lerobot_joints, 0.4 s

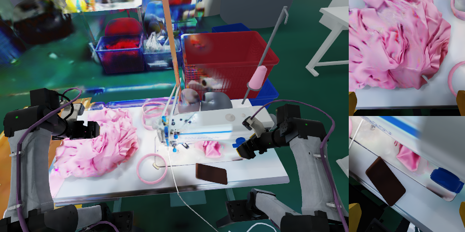R joints -17 62 67 -81 -30 -44, 203 -287 320, 36 41 -84, 55 -82 -16, 93. L joints 12 78 97 -84 5 12, 276 354 392, 44 0 -90, -1 -100 -1, 93. Camera -91 11 907, 62 -3 -78, -8 -100 -3
{"right_j1.pos": -16.7, "right_j2.pos": 61.6, "right_j3.pos": 67.5, "right_j4.pos": -80.9, "right_j5.pos": -29.7, "right_j6.pos": -44.3, "right_grip.pos": 100, "left_j1.pos": 12.0, "left_j2.pos": 77.7, "left_j3.pos": 97.0, "left_j4.pos": -83.7, "left_j5.pos": 5.1, "left_j6.pos": 11.6, "left_grip.pos": 100}

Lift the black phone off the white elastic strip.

{"right_j1.pos": -15.1, "right_j2.pos": 57.3, "right_j3.pos": 52.7, "right_j4.pos": -78.6, "right_j5.pos": -40.5, "right_j6.pos": -64.1, "right_grip.pos": 100, "left_j1.pos": 12.0, "left_j2.pos": 77.7, "left_j3.pos": 97.0, "left_j4.pos": -83.7, "left_j5.pos": 5.1, "left_j6.pos": 11.6, "left_grip.pos": 100}
